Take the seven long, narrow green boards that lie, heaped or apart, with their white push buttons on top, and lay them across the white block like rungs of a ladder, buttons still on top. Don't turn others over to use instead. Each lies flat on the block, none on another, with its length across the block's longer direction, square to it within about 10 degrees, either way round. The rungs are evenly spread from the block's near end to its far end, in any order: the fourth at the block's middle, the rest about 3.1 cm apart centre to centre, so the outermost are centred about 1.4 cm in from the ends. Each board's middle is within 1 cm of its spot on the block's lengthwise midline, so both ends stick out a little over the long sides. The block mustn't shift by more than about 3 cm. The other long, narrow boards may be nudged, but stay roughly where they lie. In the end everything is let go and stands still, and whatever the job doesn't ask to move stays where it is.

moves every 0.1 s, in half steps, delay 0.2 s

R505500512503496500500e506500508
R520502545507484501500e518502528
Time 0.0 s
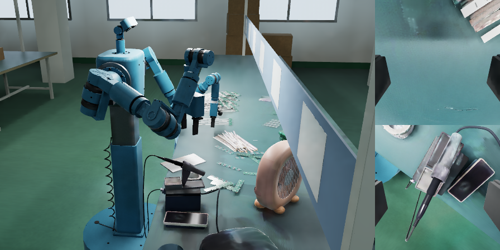C520 R498631600499600500557500418072e480609555 L537696798496600501489501401072e485670810

R536500588510468501500e538502558
R544498628516456500500e552500588
R545496661517446499500e556498610
R541494681517438496500e555492627
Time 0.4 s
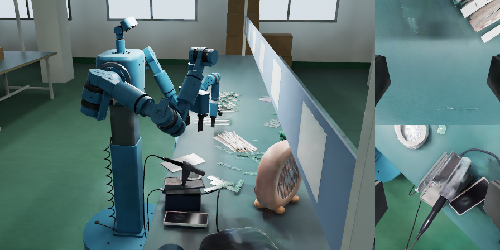C520 R504631613500600506571504429072e485609564 L537696798496600501489501401072e485670810

R531494696515434494500e549488641
R516494699514436493500e537484646
R501496692509438492500e524480643
R491498673506444492500e512478632
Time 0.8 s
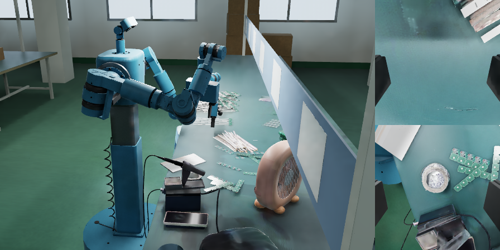C520 R512629652498599517595507470072e495607590 L537696798496600501489501401072e485670810

R483500645505452491500e503482612
R481502610504464493500e497486584
R488504563501480496500e497490550
R496504523500494500500e499496517
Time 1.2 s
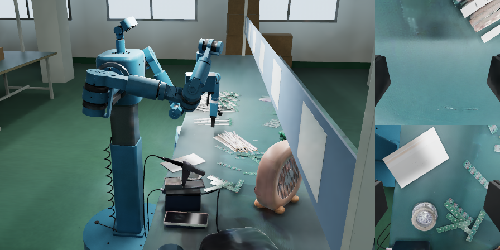C520 R510628686497598521599500510072e498603615 L537696798496600501489501401072e485670810

R499502504
hold
hold
R501504498
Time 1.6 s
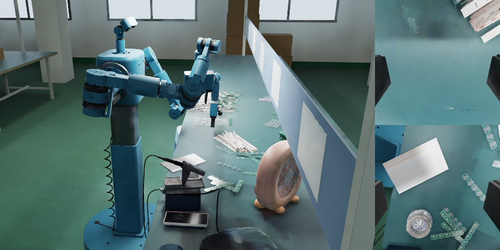C520 R509628692497598521599499516072e498603620 L537696798496600501489501401072e485670810

R501504498
hold
R513508490502502501500e502506486
R545530465507506504500e501526452
R582558428515514504500e498550407
R605584390517520504500e487568372
R614604355517524504500e472574356
R603614333513526503500e458570355
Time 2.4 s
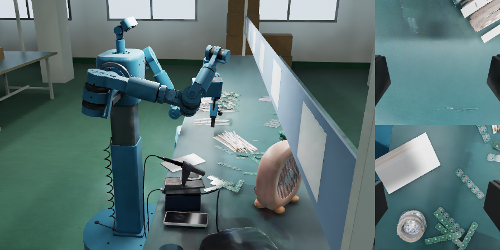C520 R521637682497596529599500510072e497609607 L537696798496600501489501401072e485670810

R583608330507524501500e449558368
R557590352503520497500e451544396
R531556404501514498500e466526435
R509522461e485510474
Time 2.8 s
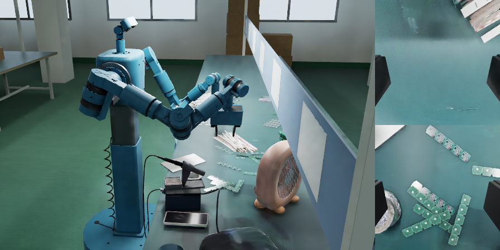C520 R542658649502593537600500494072e490622581 L537696798496600501489501401072e485670810

R501504493
hold
hold
hold
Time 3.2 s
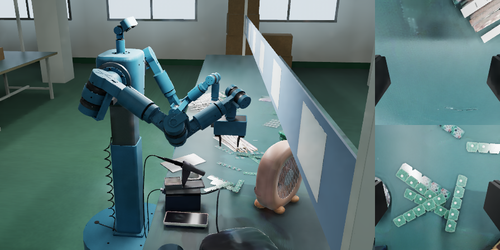C520 R544664640504593537599500489072e486625573 L537696798496600501489501401072e485670810

R505518497499502502500e498502499
R519560490498510506500e497504500
R532608477495520512500e496506499
R536642454490526512500e496506499
R533648433485528511500e496506499
R524628428485524508500e497506500
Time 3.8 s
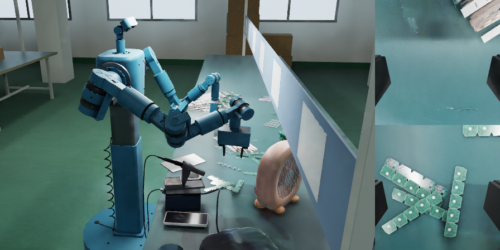C520 R550680637504594534598504479072e485626573 L537696798496600501489501401072e485670810

R512582448489516504500e499504502
R502532478496506502500e500502500
R500506497
hold
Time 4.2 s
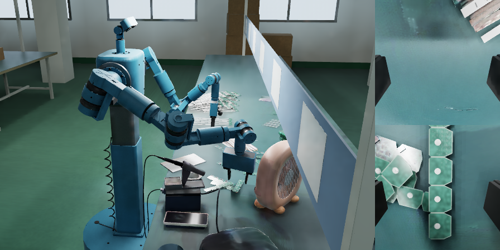C520 R554702625503597526593506464072e484627573 L537696798496600501489501401072e485670810

hold
hold
R500500500500500500466
R500500500500500500466
R500500500500500500478
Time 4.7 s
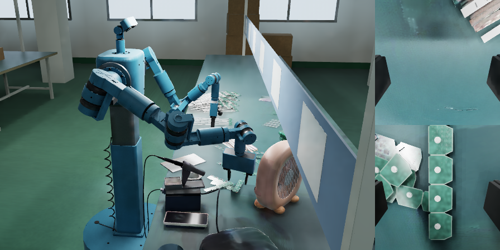C520 R554702625503597526593507464066e484627573 L537696798496600501489501401072e485670810

R500500500500500500493
hold
hold
hold
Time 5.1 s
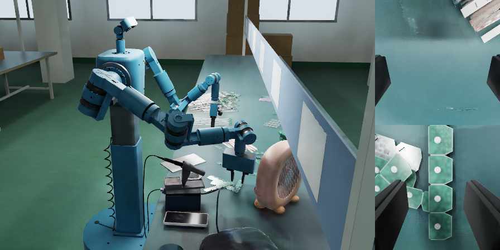C520 R554702625503597526593507464040e484627573 L537696798496600501489501401072e485670810

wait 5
R503512500e500506503
R504536501498500496500e496516505
R503540503498500493500e493520502
R500522500e496512502
R500504500
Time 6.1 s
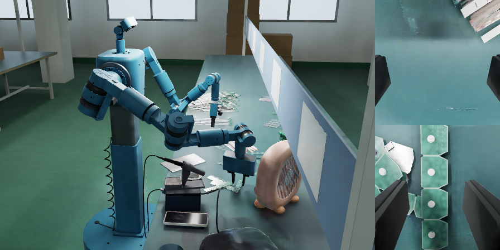C520 R555706625505597525593504464039e484628573 L537696798496600501489501401072e485670810

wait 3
R500504500e502500504
R498510499e502502504
R500510500e500504506
R500504500e502502504
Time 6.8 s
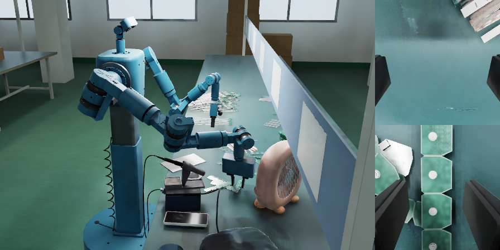C520 R555708625506597525593503464039e483630573 L537696798496600501489501401072e485670810

hold
hold
hold
hold
Re502500504
R500502500e502500504
Re502500504
Re502500504
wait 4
R500502500500500500495
R500500500500500500495
R500500500500500500491
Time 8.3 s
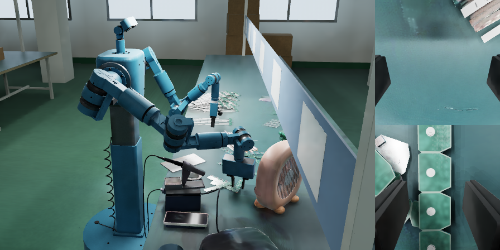C520 R555709625506597525593503464038e483630573 L537696798496600501489501401072e485670810

R500500500500500500491
R500500500499500502491
R500500500500500500491
R499502502500498500491
